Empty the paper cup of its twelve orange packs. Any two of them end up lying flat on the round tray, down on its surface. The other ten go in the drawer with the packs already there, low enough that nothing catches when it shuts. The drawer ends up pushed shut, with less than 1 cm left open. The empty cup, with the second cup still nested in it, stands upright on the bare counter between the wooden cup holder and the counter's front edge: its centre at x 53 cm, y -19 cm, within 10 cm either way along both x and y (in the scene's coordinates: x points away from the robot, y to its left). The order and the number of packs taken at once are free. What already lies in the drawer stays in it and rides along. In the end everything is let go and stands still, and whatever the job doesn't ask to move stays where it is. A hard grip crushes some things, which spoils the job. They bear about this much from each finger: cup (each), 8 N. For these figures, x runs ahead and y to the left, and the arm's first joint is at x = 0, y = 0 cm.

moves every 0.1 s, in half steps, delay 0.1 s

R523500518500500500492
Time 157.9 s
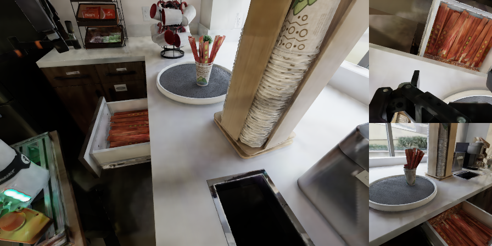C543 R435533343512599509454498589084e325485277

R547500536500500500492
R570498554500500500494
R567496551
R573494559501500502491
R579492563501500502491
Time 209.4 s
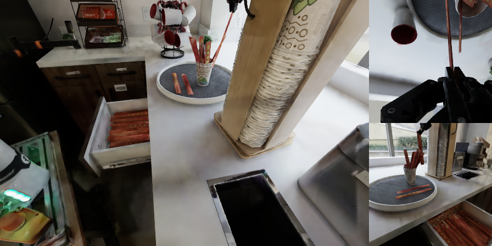C543 R544520410530581551426486566004e418485324

R422520463487486501496
R421520461487486499496
R418520460487486499496
R412522456487484499496
R429516464488488499496
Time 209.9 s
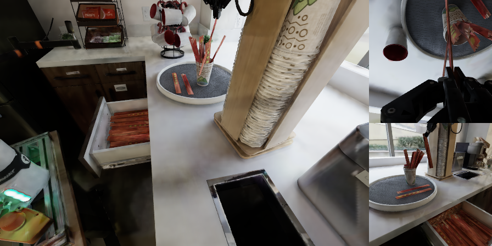C543 R529524404523585547419490558004e407477320

R424516464488486499496
R421520466488486499496
R414524465487482499496
R431518470488488499496
R430518472488486499496
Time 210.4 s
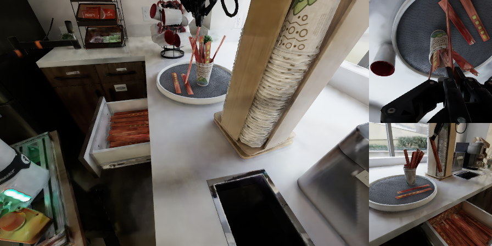C543 R514529399517589542413493550004e396472317

R429522475488486497496
R422528474488482497496
R438520480489486496496
R436522481489486496496
R433526484488486497496
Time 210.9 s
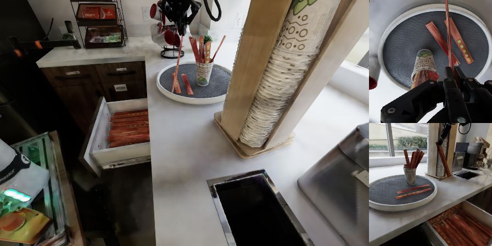C543 R500535395512592536409496541004e386469315

R425532486488484497496
R440524490489486496496
R440524490489486494496
R439526491487484495496
R431530489484482494496
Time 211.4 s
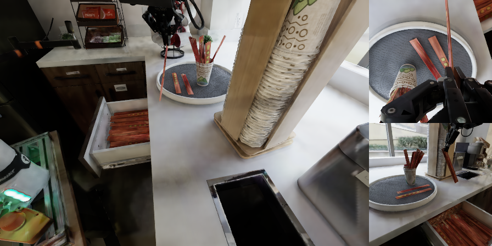C543 R487543392507595531405497531004e378467314

R448522491486486493496
R448524491486486493496
R447528489486484493496
R440534490485482491496
R455526492487484491496
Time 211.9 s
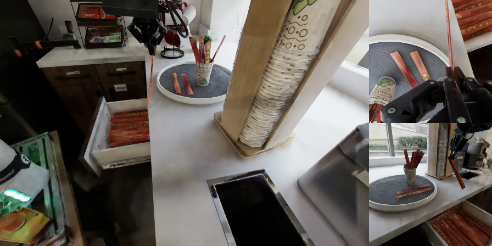C543 R473551391503597524402498521004e371467313

R456530496487484491496
R459536497487484491496
R455544498486482489496
R470534502489484490496
R476538504490484487496
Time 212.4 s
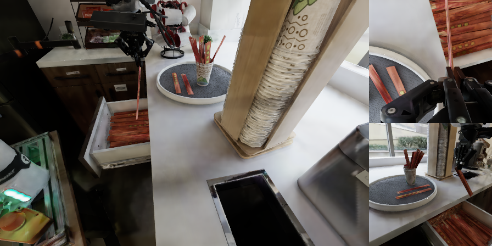C543 R460561389499599515401497511004e366467312

R477544508490482487496
R475554509488480488496
R483542512491484489496
R484546514492484488496
R486550517492482488496
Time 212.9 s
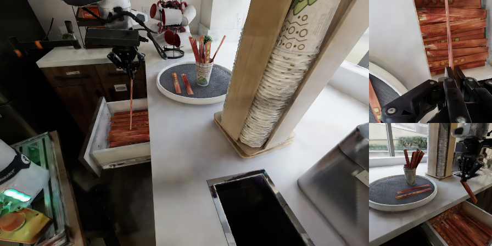C543 R451573387497600507400497500004e364467313

R481560517491480489496
R488548521493484490496
R491554524493484490496
R494560525493482490496
R492568526493482490496
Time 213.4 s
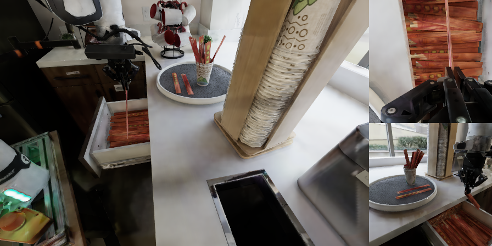C543 R443585385497600499400497491004e365467314

R498578525494484492496
R505584526495486494496
R513564529499492492496
R516564539501494493496
R516566550501496493496
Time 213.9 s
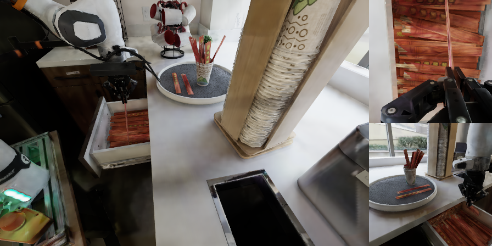C543 R439600383498600493402496481004e372467317

R512568569503498492496
R509570588503500492496
R508574600506502493496
R510574610506502495496
R511568607509502496497
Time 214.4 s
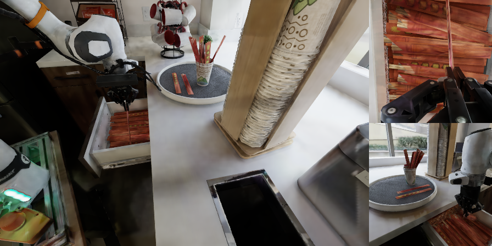C543 R437613387500599490402498478004e384470323

R514574603510504498497
R515574596510504498497
R519570590509504496497
R519560581509504496497
R520552574509504496497
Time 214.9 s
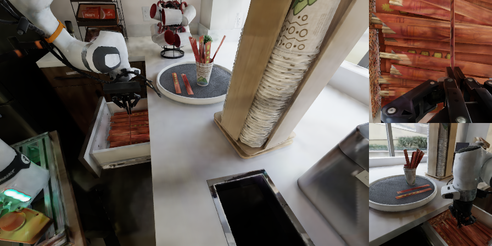C543 R435625396499599489403497478003e398476329

R522544569508504494497
R524538564510504493497
R523532560510504493497
R522528558510502493497
R523526555508502494497
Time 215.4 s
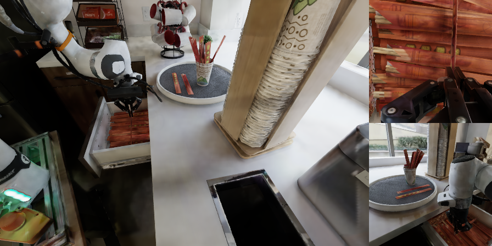C543 R434632399498599490402496478003e404480334

R523526555508502494497
R523526555510502493497
R523522555510502493497
R523516551509502491523
R525512550507502492523
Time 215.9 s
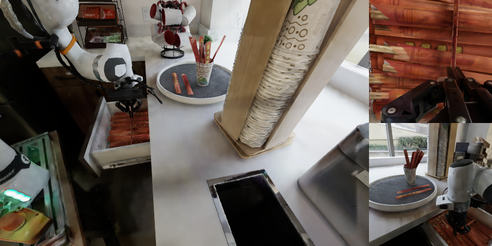C543 R434635400498599490403496478004e406482336

R524508548507504492520
R523506547507504492511
R524506544507504492500
R518506536506502495500
R511506524
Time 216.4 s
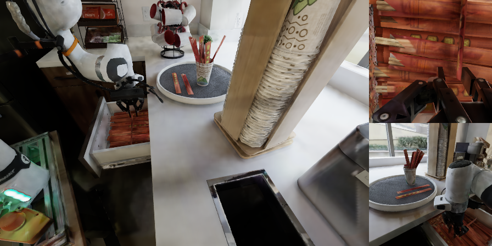C543 R436635404500600492402499479026e407483337

R506504513
R503502503
hold
R498496496
R498496496
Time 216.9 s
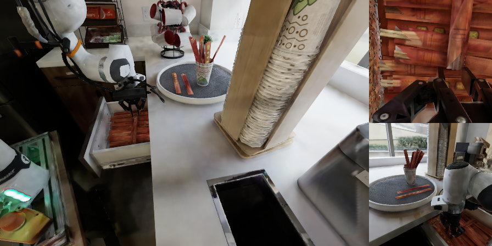C543 R437637406501600493402500479026e409485339

R498496496
R498496496
R498496496
R498496496
R498496496
R498496496
R498496496
R498496496
R498496496
R498496496
R497498497
R497498497
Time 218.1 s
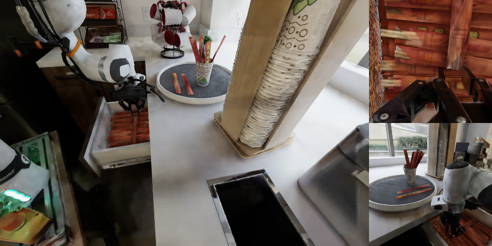C543 R437636406501600493402500479026e408485338

hold
hold
hold
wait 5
R500470500
R500440500
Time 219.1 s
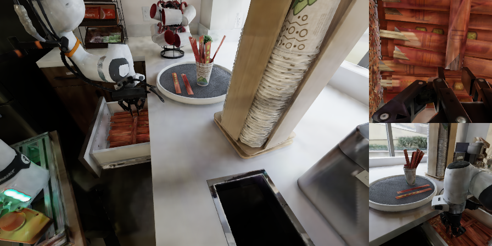C543 R437636406501600493402500479026e407483338

R504396498
R507364490500498500500
R525348487505490498500
R539344484512482497500
R555352482518474496513
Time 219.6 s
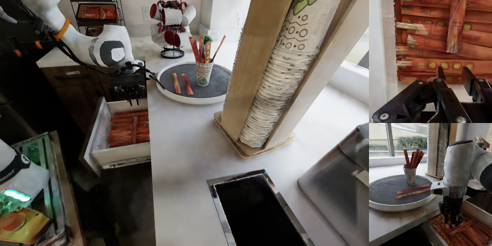C543 R440617409502600498403501478026e398476331

R566360481523470496513
R571366483525466497510
R573368487527466497500
R571368492529464496500
R574366499530464498500
